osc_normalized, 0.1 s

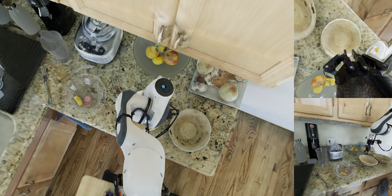R 537 152 128, -6 21 -98, -41 89 21, 28. Camera 338 79 1317, 19 5 -98, 30 -95 1

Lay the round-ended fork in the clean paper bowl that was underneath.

[0.012, 0.092, -0.010, -0.028, -0.011, 0.026, 0.36]
